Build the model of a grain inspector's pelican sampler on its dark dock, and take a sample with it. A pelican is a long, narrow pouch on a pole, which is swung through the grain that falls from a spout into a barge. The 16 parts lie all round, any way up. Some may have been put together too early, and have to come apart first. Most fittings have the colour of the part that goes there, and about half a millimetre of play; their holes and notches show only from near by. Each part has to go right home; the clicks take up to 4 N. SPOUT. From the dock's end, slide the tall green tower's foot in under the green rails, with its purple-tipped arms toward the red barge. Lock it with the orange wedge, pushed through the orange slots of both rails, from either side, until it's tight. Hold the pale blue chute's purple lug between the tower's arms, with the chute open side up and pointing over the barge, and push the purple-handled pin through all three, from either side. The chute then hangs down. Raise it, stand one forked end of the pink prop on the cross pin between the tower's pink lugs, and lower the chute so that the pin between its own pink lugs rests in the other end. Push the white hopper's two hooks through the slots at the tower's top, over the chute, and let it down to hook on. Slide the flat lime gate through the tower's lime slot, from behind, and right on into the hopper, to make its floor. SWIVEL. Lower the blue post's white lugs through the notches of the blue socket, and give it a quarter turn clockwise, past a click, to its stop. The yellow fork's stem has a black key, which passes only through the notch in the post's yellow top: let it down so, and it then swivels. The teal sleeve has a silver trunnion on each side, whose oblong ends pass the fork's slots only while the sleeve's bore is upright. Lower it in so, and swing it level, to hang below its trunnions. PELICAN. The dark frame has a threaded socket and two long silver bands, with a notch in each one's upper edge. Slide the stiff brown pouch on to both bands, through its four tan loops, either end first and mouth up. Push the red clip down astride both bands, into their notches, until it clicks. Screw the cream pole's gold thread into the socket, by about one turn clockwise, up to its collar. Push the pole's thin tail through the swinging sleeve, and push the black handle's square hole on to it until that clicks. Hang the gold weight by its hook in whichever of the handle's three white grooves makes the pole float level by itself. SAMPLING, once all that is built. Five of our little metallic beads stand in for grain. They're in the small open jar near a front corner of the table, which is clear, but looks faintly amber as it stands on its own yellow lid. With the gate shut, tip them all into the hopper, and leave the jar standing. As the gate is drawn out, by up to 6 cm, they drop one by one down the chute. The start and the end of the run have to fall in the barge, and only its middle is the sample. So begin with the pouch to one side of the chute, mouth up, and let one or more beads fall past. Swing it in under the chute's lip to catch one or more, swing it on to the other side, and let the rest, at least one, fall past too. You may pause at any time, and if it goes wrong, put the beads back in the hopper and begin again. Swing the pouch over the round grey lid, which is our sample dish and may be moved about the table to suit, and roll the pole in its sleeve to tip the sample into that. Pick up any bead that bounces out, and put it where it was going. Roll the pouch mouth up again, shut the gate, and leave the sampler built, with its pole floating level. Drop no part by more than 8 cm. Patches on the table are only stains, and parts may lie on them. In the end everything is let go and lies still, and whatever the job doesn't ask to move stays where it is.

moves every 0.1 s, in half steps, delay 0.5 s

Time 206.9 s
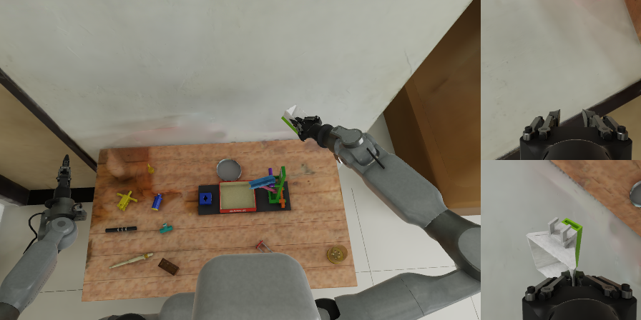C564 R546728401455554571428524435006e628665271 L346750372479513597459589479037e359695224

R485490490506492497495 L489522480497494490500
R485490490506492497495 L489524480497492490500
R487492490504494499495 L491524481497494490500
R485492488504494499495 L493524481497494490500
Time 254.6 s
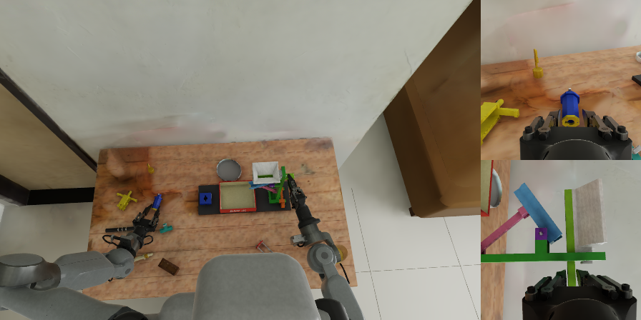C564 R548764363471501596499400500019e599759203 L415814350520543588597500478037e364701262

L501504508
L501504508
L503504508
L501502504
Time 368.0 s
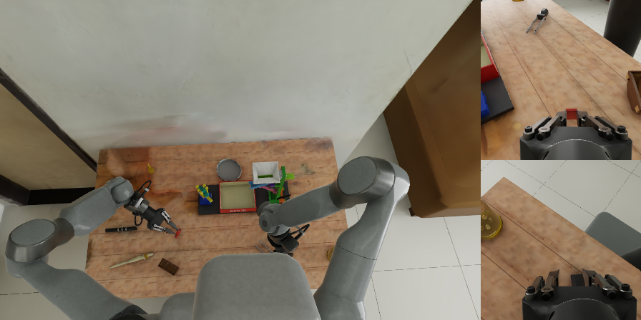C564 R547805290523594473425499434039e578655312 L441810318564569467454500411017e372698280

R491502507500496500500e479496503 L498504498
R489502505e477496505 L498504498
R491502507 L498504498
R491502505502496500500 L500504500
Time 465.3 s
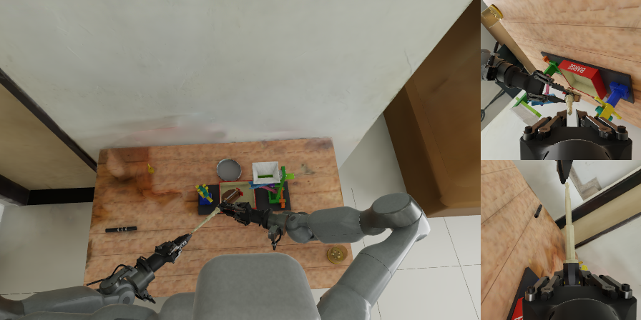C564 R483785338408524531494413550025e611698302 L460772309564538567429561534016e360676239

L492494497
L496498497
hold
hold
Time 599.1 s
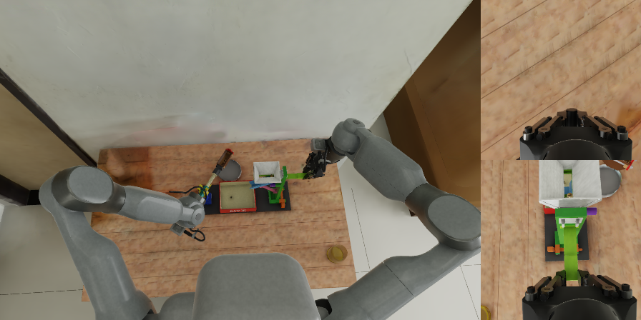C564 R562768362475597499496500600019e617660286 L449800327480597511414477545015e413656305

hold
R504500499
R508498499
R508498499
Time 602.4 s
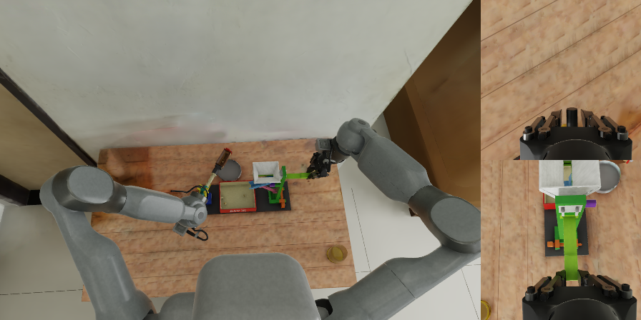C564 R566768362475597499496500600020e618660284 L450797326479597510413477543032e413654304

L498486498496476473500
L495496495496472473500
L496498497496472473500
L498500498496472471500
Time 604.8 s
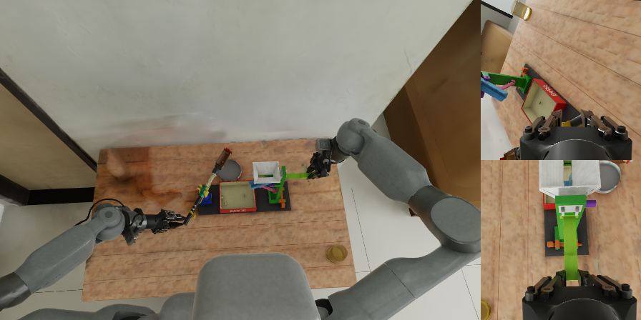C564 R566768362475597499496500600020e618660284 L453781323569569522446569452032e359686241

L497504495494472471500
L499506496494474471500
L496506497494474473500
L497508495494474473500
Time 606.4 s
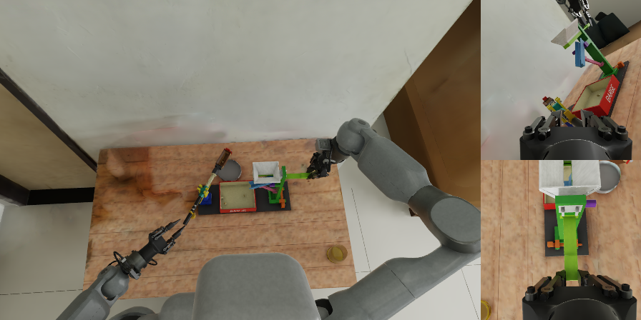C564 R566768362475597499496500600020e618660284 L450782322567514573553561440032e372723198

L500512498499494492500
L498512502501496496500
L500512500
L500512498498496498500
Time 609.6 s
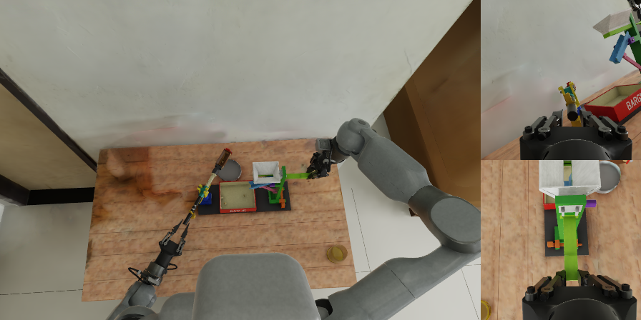C564 R566768362475597499496500600020e618660284 L452792326544500590583537459028e391743188

L507500509
L507500511
L507500511
L505500509
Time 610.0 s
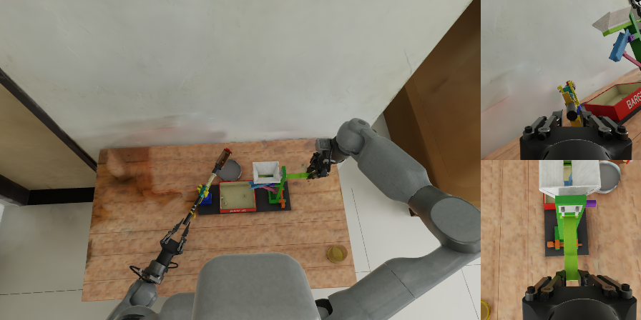C564 R566768362475597499496500600020e618660284 L453792328544501590583538459028e391745189

L503502505
hold
hold
hold
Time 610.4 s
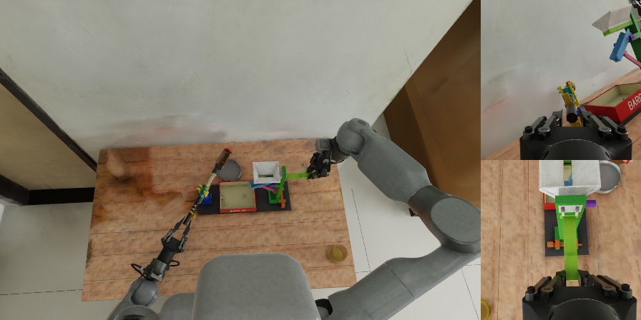C564 R566768362475597499496500600020e618660284 L454792329544501590583538459028e392746190

hold
L502500502502500500473
L502500502502500500473
L500498502500500500482
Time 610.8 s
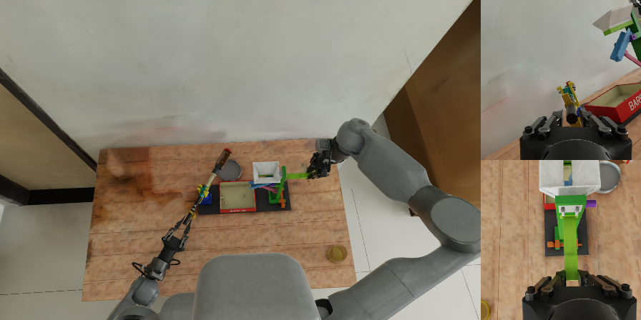C564 R566768362475597499496500600020e618660284 L454792330544501590583538459028e392747190

L500498502500500500486
L500498500500500500486
L500500500500500500486
hold
hold
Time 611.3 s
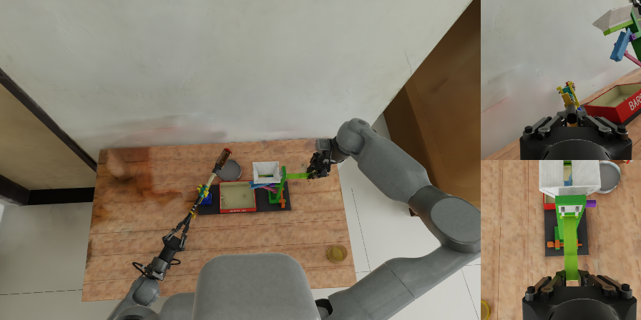C564 R566768362475597499496500600020e618660284 L454792330544500590583538459015e392747190

L500496500506500515490
L500494502510500530490
L500492500509502536490
L500492500509502536490
L500492498511502536490
L500492498512502534490
L500494498512502534490
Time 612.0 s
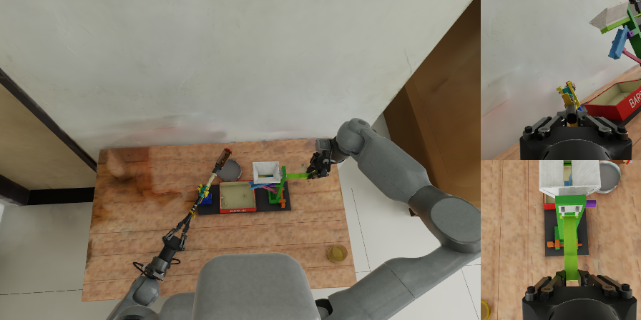C564 R566768362475597499496500600020e618660284 L454792331544502590580546460015e392747190

L500494500512502534490
L500496500514504534490
L498498498516504534490
L500500498516504532490e505500497
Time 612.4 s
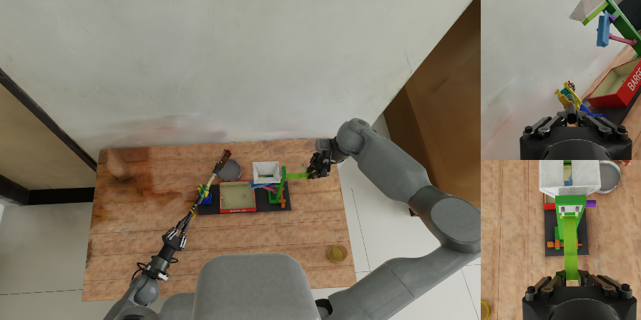C564 R566768362475597499496500600020e618660284 L454791331544506590564568464015e391745190

L502500498516504532490e505502497
L498500500516502532490
L498500500516502532490
L502500498516504532490
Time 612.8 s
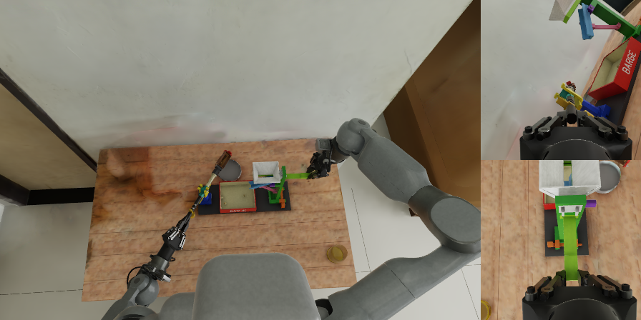C564 R566768362475597499496500600020e618660284 L454790331544509589544585470016e390744190

L502500500516504532490
L500500500516504532490
L500500500516504532490
L500500500516504530490
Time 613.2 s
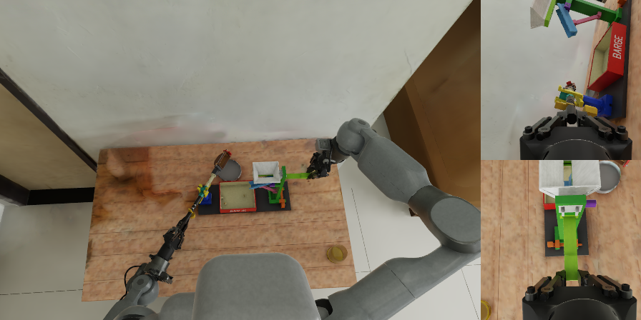C564 R566768362475597499496500600020e618660284 L454790331544509589521596480016e390744190

L500500500514502528490
L500500500513502526490
L502500500513502524490
L502500502511504524490
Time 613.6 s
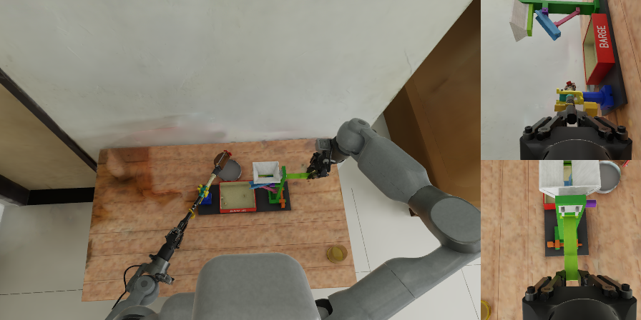C564 R566768362475597499496500600020e618660284 L454790330544509589497600491016e388743191

L502500502511504524490
L500500500511502524490
L500500498511502522490
L500502500511502524490
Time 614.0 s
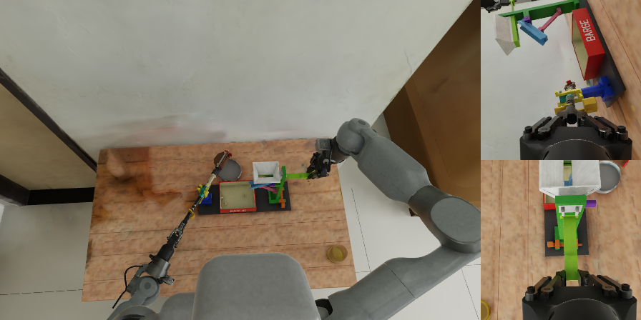C564 R566768362475597499496500600020e618660284 L454790330544509589476597501016e387742192

L500502500513502524490
L500500500511504524490
L500500500511504524490
L500500502511502524490
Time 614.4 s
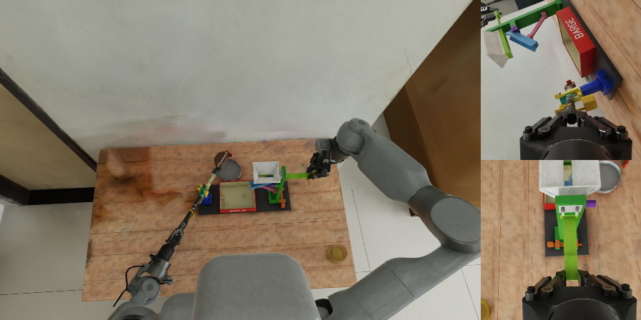C564 R566768362475597499496500600020e618660284 L454790331544510589460591510016e386742193

L502502500511502522490
L502502500511504522490
L500502500511502524490
L498502500511502524490
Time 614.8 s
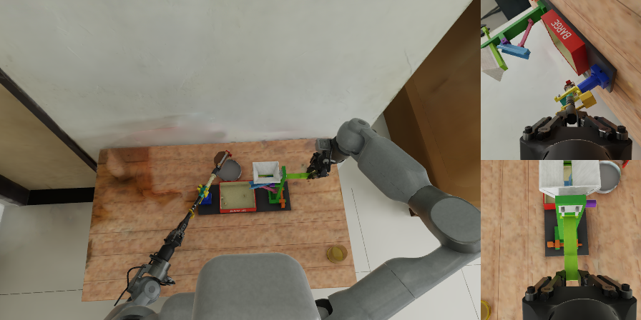C564 R566768362475597499496500600020e618660284 L454790331544510589445582518016e384741194

L500502500511502524490
L500500500511502524490
L500502500511504522490
L500502500511504522490e514508490
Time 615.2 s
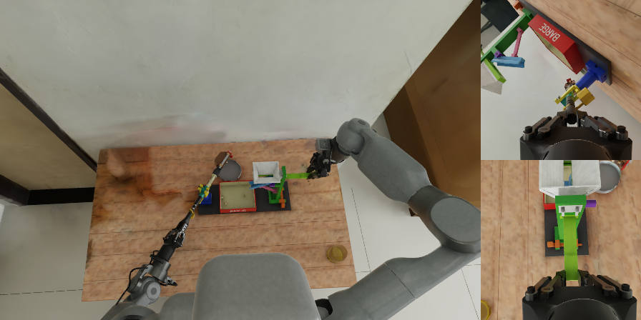C564 R566768362475597499496500600020e618660284 L454790331544510589433570526016e383741195

L500502500511502524490e516510486
L498502500511500524490
L498500500511502524490
L498500500506502513490
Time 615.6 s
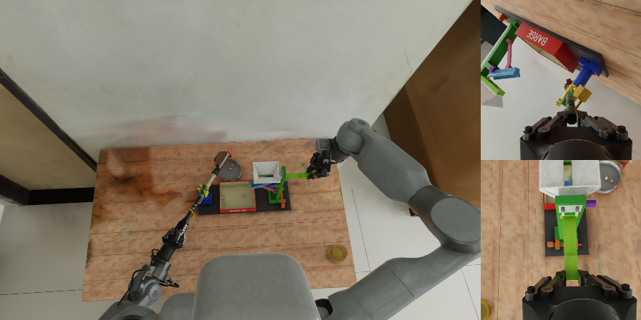C564 R566768362475597499496500600020e618660284 L454790331544510589423555532016e383741196

Le507504493
Le509506493
hold
hold
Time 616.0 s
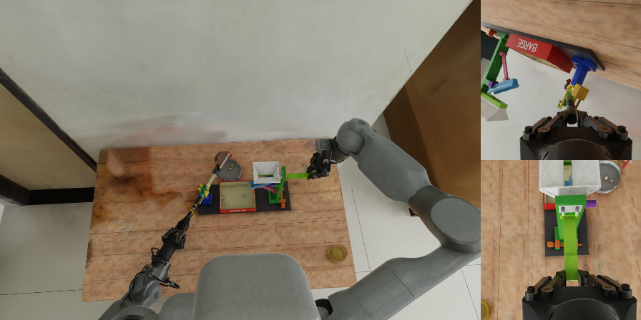C564 R566768362475597499496500600020e618660284 L454790331544510589416538538016e385742195

hold
hold
hold
L500502500494498485490
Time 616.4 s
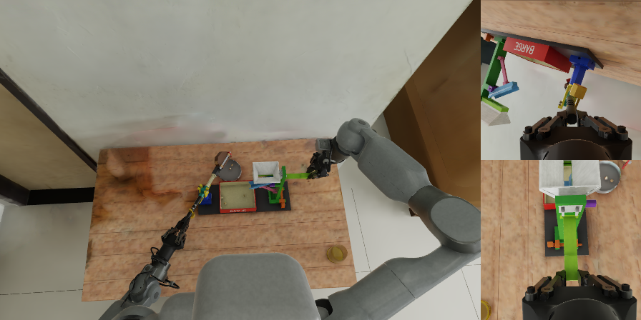C564 R566768362475597499496500600020e618660284 L454790331544510589415534539016e385742194

L502502502488496472490
L502502502486496468490
L502502500486498468490
L502502500486498468490
L500502502486496468490e515510490
L500504502486496468490e518510488
L500502500486496468490
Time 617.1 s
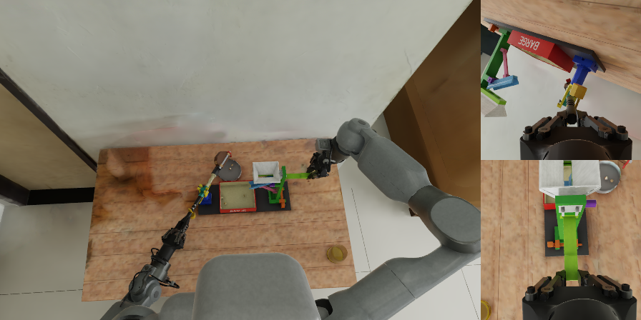C564 R566768362475597499496500600020e618660284 L454790331544509589419547535016e386743193

L500502500484496468490
L500502500484498466490
L500502500486498466490
L500504500486496468490
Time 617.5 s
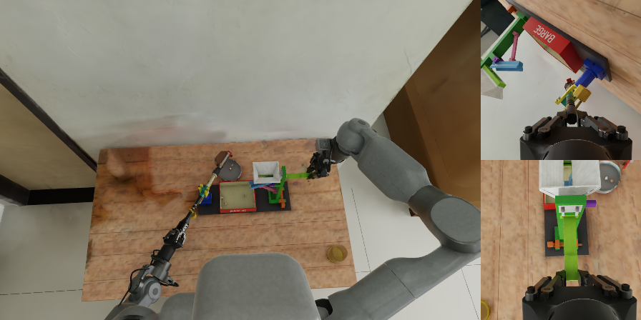C564 R566768362475597499496500600020e618660284 L454790331544508589432568528016e388744192

L500504500486498468490
L500502500486498468490
L498502500486498468490
L500502500486498466490
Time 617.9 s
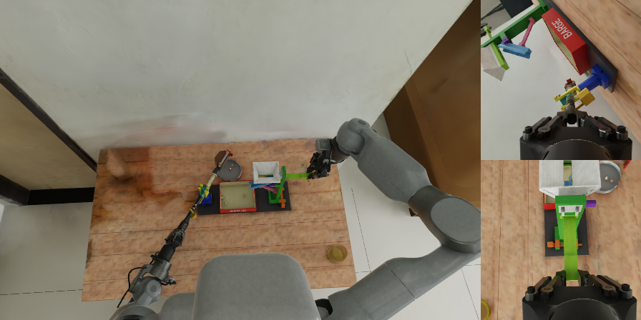C564 R566768362475597499496500600020e618660284 L454791331544506590451585518016e390746191

L500502500486498466490
L500502500486498468490
L500502500486498468490
L500502500484498468490
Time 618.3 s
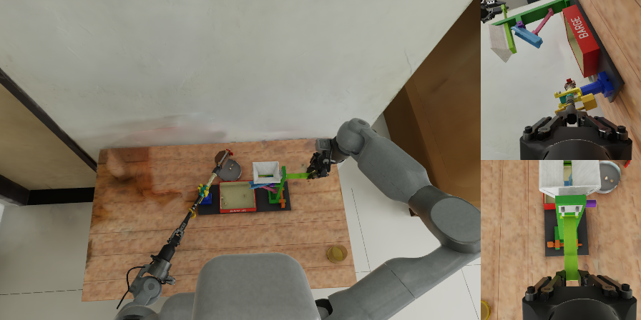C564 R566768362475597499496500600020e618660284 L454791331544505590472596508016e392747190

L500502502484498468490
L500502500486500468490
L500502500486500466490
L498504502486498468490
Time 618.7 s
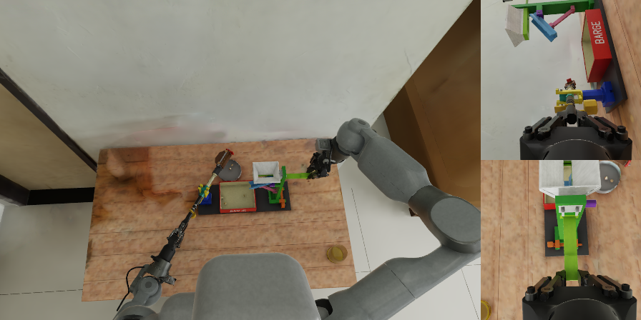C564 R566768362475597499496500600020e618660284 L454792331544503590496600498016e394748189

L500502502486498468490
L500502502486500468490
L500504502486500468490
L500504502486500468490
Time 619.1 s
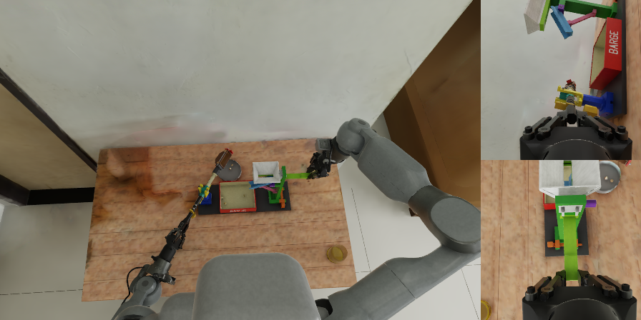C564 R566768362475597499496500600020e618660284 L455792331544503590521597487016e396749188

L500504500484500468490
L500504500484500468490
L500502500486500468490
L500504502486500468490
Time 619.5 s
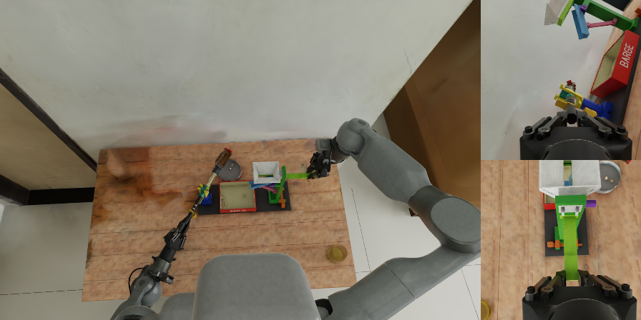C564 R566768362475597499496500600020e618660284 L455792331544501590543587478016e397749188

L500504502486500468490
L502504500486502468490
L502504500486502468490
L502504502486502468490
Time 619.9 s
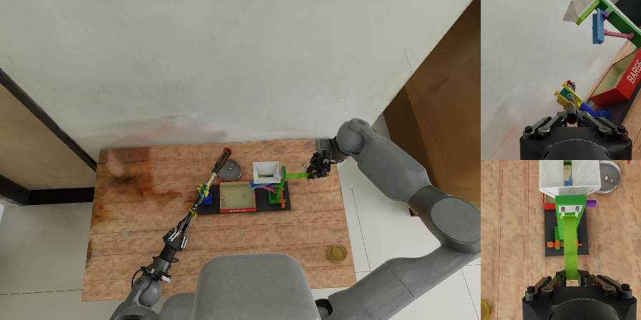C564 R566768362475597499496500600020e618660284 L454793331543500590563572469016e397750188

L502504500491500481490
hold
hold
hold
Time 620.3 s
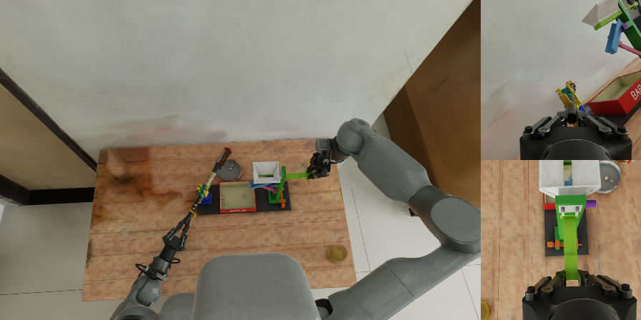C564 R566768362475597499496500600020e618660284 L454793331543499590578551463016e396750189

hold
R486500498
R472500498
R462498499
